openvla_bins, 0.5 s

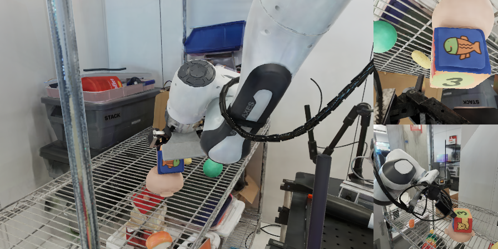R -39 64 837, -17 47 86, -97 9 -24, 88. Camera 469, 0 -95 -31

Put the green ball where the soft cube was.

160 113 153 81 124 109 255
